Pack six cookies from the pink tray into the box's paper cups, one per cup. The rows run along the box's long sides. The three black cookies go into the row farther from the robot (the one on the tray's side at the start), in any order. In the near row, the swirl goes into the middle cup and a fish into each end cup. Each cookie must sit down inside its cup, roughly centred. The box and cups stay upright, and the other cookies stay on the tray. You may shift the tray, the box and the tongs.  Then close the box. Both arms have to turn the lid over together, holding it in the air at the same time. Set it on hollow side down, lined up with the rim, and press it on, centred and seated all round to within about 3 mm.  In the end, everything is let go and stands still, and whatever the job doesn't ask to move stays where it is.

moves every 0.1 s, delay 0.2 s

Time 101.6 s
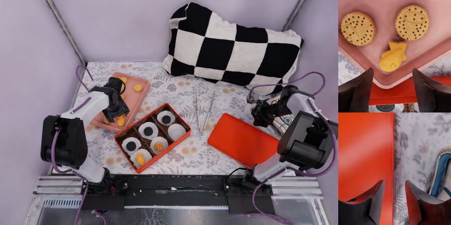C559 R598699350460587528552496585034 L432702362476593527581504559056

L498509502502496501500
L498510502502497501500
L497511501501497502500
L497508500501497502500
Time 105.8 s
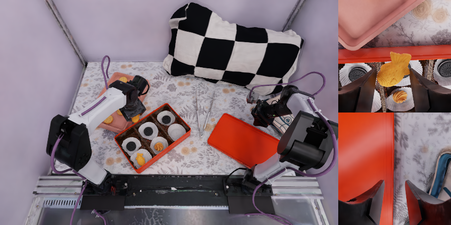C559 R598699350460587528552496585034 L458691357476593528580503560047

L531495491500495501500
L538495490500496501500
L532496491499497501500
L530498489499497501500
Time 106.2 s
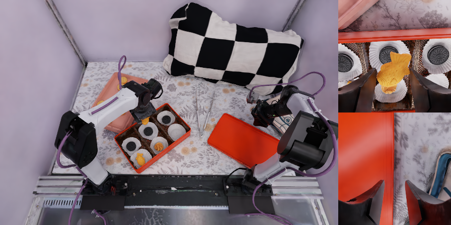C559 R598699350460587528552496585034 L467691355476593528579502561047

L530497489499496502500
L537497489499496502500
L530497490500497502500
L529500488499497501500
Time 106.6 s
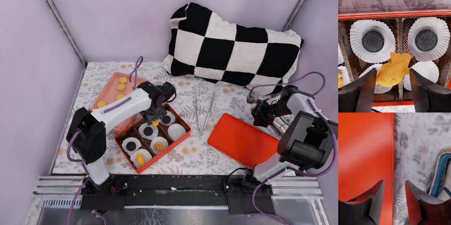C559 R598699350460587528552496585034 L481691352476593528579502561047

L527500488499496502500
L530500490499497502500
L534507489499498502500
L533513486499498502500
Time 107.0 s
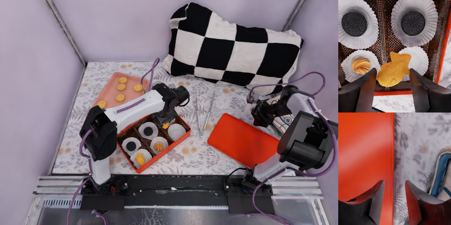C559 R598699350460587528552496585034 L490692350476593528579502561047

L522519489499497503500
L515523492499497502500
L506516496500497502500
L503516500
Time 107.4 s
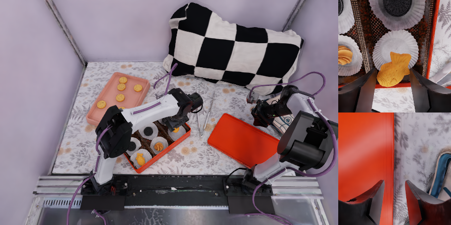C559 R598699350460587528552496585034 L501698346475593526579504561047

L500518499
L499519498
L499520498
L500517499
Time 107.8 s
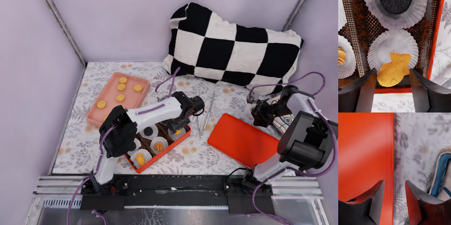C559 R598699350460587528552496585034 L502701346475593526578503563047

L500516499
L499513498
L499512498
L498512498
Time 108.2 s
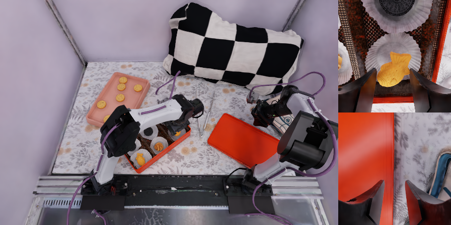C559 R598699350460587528552496585034 L502706346475593526578503563047

L498513497
L498513497
L498511497
L498508497
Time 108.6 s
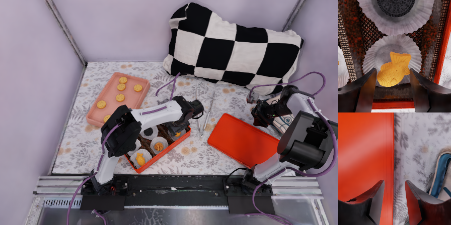C559 R598699350460587528552496585034 L502708346475593527578503563047

L497506497
L497505497
L497505496
L497505497
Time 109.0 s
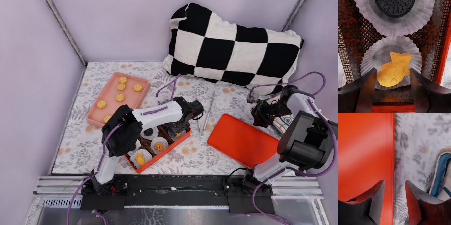C559 R598699350460587528552496585034 L502709346476593527578502563047

L497503497
L497502499
hold
hold
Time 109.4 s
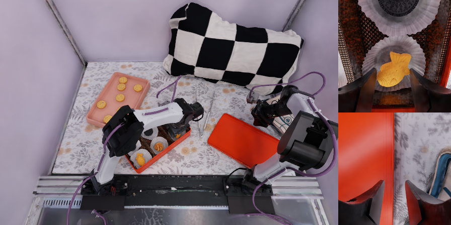C559 R598699350460587528552496585034 L502710346474593527578504563047

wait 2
L499499500500500500514
L499499500500500500508
L500499500500500500506
hold
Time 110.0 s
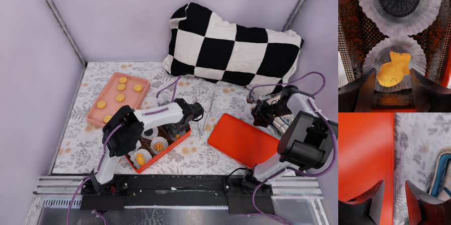C559 R598699350460587528552496585034 L502711346474593527578504563053

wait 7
R500503500 L500496500
R500507499 L500492500
R500515499500501500500 L500480500500501499500
R499523498 L501468501501501497500
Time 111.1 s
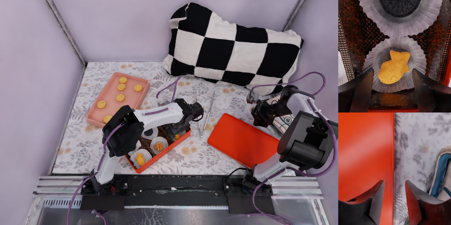C559 R598699350460587529552496585034 L501711345473593526578504563055

R500526499 L503455504502504492500
R501526501 L503446506504507486500
R502523503 L502443505505512480500
R502521503 L500446506505515476500
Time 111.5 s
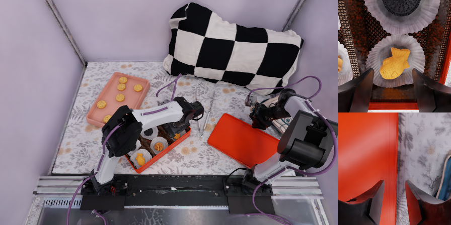C559 R597705349460587528552497585034 L502705345476593528579502562055

R502517503 L498457504505517474515
R501514502 L502465504505519473515
R501510501 L506468503506521472511
R500507500 L509466503507522471500
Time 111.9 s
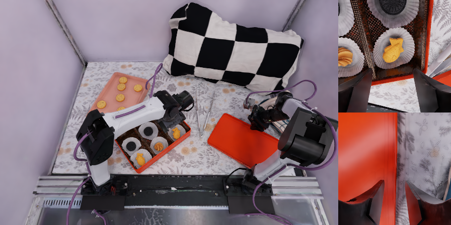C559 R597709350460587528552496585034 L498692346494594532583487555064

R500506500 L510464502508522470500
R500506499 L510463501510523469500
R499506498 L511463500511523469500
R499506498 L511462499512523468500
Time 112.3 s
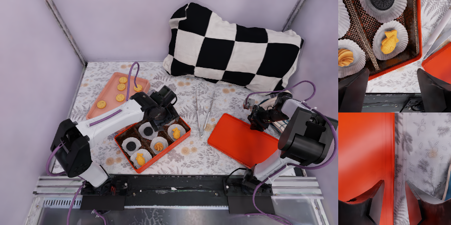C559 R598710350461587530552495585034 L494686346522592534584465541069

R499505498 L512460499513523468500
R500503499 L512458498515523468500
L511455497516523468500
L510452496517522467500
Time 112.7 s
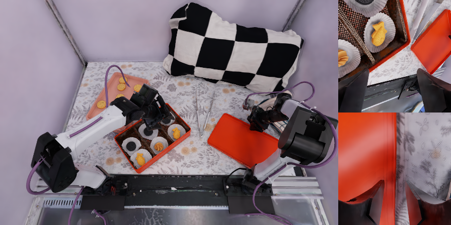C559 R598711350460587529553496585034 L493681345544583534579446530069

L509450495518522467500
L507448494519522467500
L505445492520523467500
L502443491521523467500
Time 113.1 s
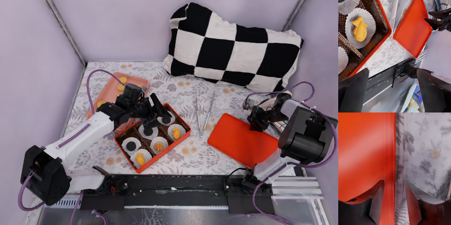C559 R598711350460587529553496585034 L492674345566567533565426518069

L498441488522523468500
L495440484523524469500
L490439481523525471500
L488442478522525474500
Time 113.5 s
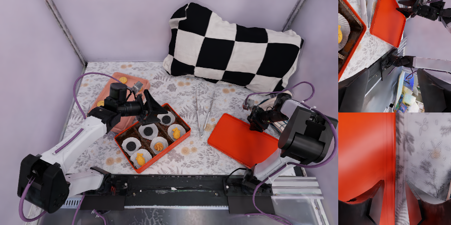C559 R598711350460587529553496585034 L491664345584544530546411503069

L489451478520522479500
L489459476518521483500
L489466476516520487500
L487470478515518490500
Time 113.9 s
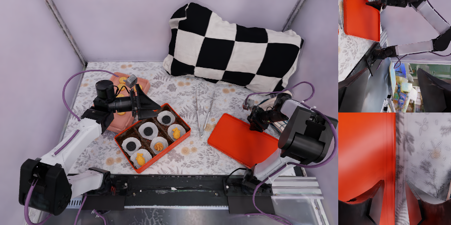C559 R598711350460587529553496585034 L489652344595522522525404487069

L488475480514516492500
L489480482512514493500
L491484484511512495500
L491488486510511496500
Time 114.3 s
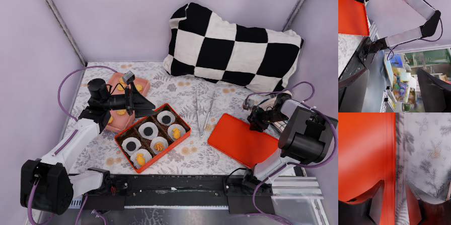C559 R598711350460587529553496585034 L486645341598511513514403478069

L491490487509510497500
L490492488509510497500
L491494489508509498500
L493496490508508499500
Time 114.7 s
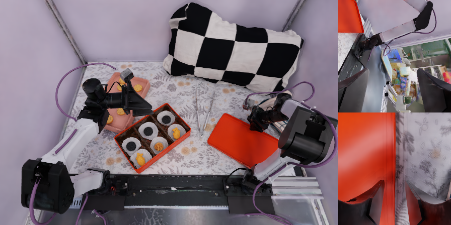C559 R598711350460587529553496585034 L484641339600506507508404474069

L495497490508506500500
L496498491507505500500
L496499493507504500500
L496498493506504500500
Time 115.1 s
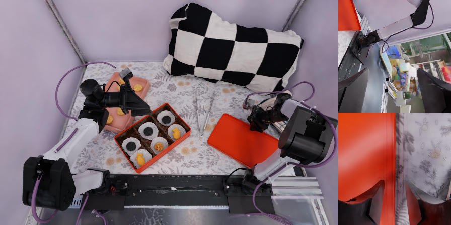C559 R598711350460587529553496585034 L483640338600505504506404472069

L496499494507504500500
L496499495505503500500
L498500496504502500500
L499501498
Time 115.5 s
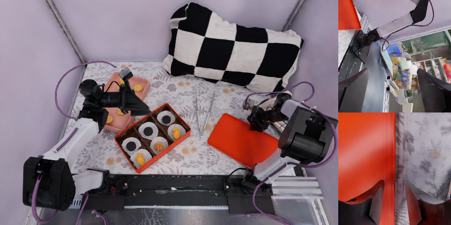C559 R598711350460587529553496585034 L483640337600505502505405468069

hold
hold
hold
hold
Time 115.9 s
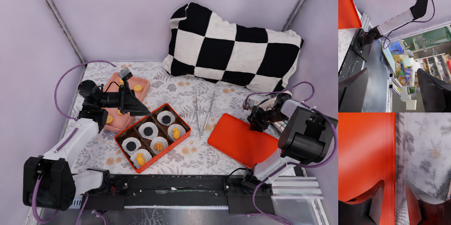C559 R598711350460587529553496585034 L482640336600505500505406466069

R500500500500500500466
R500500500500500500466
R500500500500500500479
hold
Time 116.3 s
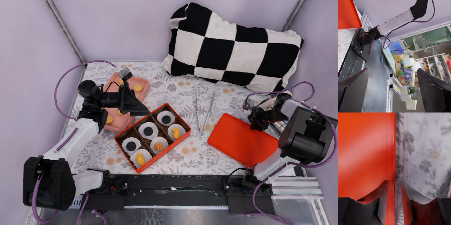C559 R598711350460587529553496585012 L482640336600505500505406466069

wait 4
R499498499
R500496500
R500491500
R499486501
R500475502
R500464503
R499453509501501500499
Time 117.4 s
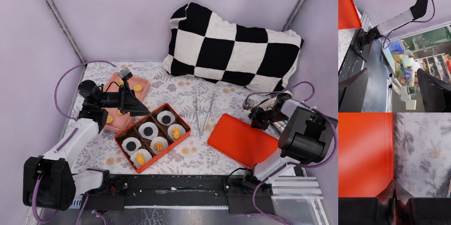C559 R598710350460587528553497585002 L482640336600505500505406467069

R499444516503502499499
R496439527505505499499
R492439533506507499499
R481440539506509499499
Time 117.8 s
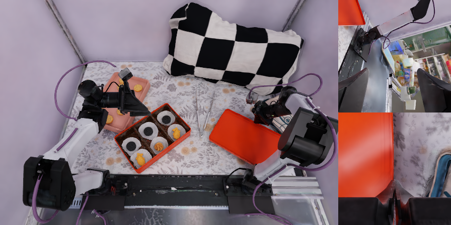C559 R600699354461587530555495584002 L482640336600505500505406467069

R475441543507512499499
R467440538508515499499
R462439533508518499499
R456438519509521500499
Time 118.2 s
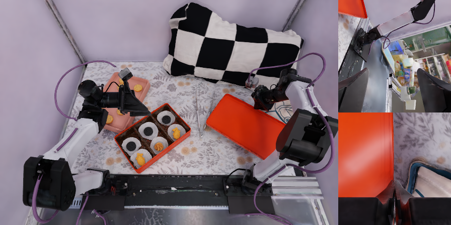C559 R593684367465586537560490580002 L482640336600505500505406467069

R453434510510523499499
R451434496512525500499
R451434489513526501499
R458444482512525502499
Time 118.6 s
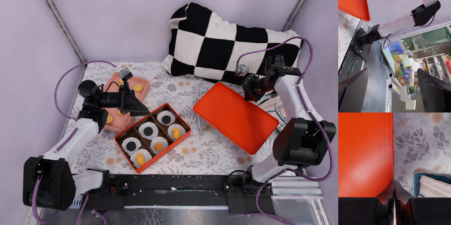C559 R577672368473586543571487570002 L482640336600505500505406467069

R466454479510524503499
R472464477508523504499
R484475485506519503499
R484479481507518504499
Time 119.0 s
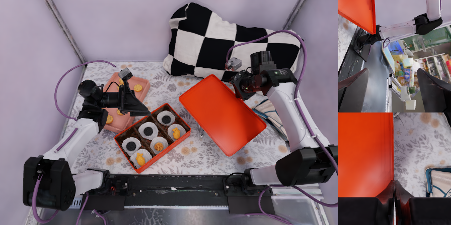C559 R563659362481583553582483555002 L482640336600505500505406467069

R483479478508518505499
R477475471509519505499
R482474480510515505499
R485475479510517506499
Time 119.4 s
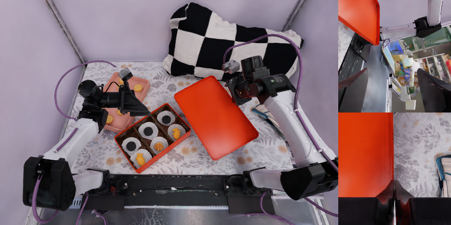C559 R557657354487582555588484545002 L482640336600505500505406467069

R487478477510519507499
R484478472510520507499
R480476467512520509499
R483474468513522510499
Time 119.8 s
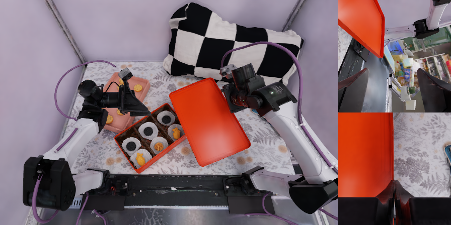C559 R552654346491580559592485535002 L482640336600505500505406467069

R488476474512522510499
R487474476513522511499
R485471478515522512499
R486469486516519511499
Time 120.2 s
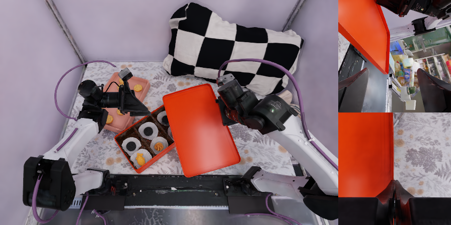C559 R544651334494578563596487525002 L482640336600505500505406467069

R480467491516518512499
R479470497515518511499
R480473501514515510499
R478476502512511510499
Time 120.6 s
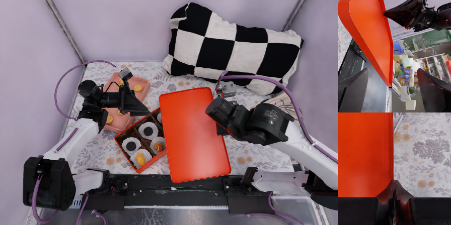C559 R537646326499573568599490512002 L482640336600505500505406467069

R483478506512510509499
R481477508511509509499
R481479507511506508499
R483480508510506508499
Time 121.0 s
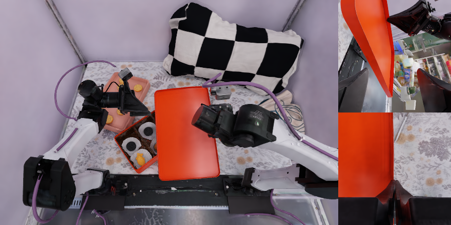C559 R531645324501571570599492507002 L482640336600505500505406467069

R486480508510505507499
R487480508509504507499
R484481509509503508499
R484482509509503509499
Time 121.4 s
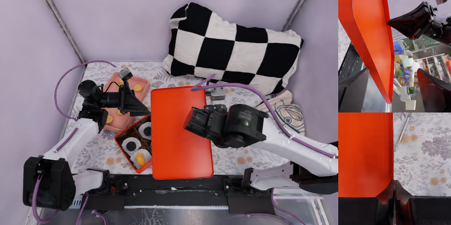C559 R529644324504570571599491504002 L482640336600505501505406467069

R482483508509502509499
R481483508509502509499
R481483508509501510499
R481483508509501510499
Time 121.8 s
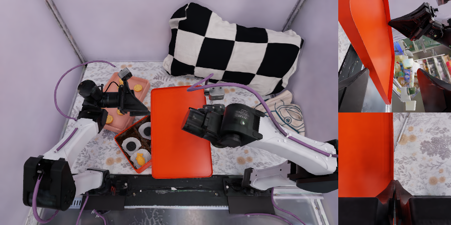C559 R528644324505570571599489503002 L482640337600505501505406467069

R482483508508501510499
R482483508508501510499
R482483508508501510499
R482484508508501511499
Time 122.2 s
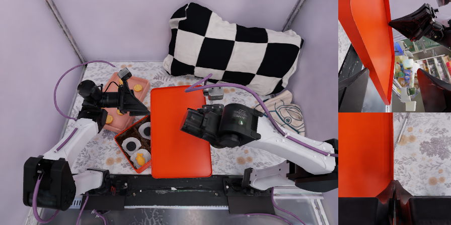C559 R528644324506570571599489503002 L482640337600505501505406467069

R482485508508501511499
R483487507507501512499
R483488507506501512499
R484491506504501511499
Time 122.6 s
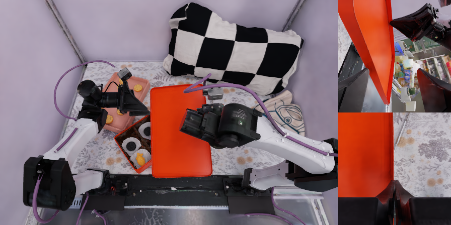C559 R528643325506567574599488503002 L482640337600505501505406467069

R484492505504501511499
R484493504503501511499
R485494504503501510499
R485494504502501510499
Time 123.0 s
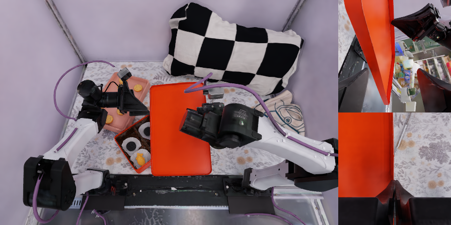C559 R528642325506566575599489502002 L482640337600505502505406467069

R489495504502501510499
R492495504502501510499
R495495504502501510499
R498496504502501510499 L501499498500501500506
R501497503502501508498 L501499498500502500506
R509502501 L500499498500501500505
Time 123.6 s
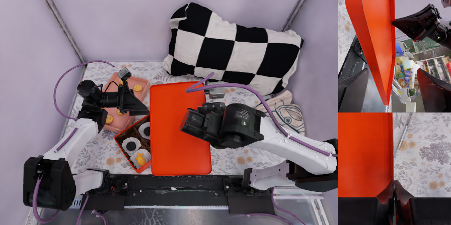C559 R527640326503565576600493502002 L482640337600505502505406467070

R520510498497500493498 L499499499500501500513
R525514497496499489498 L499500500501500500513
R525516496495499488498 L499500500501500500509
R525515496495499487498
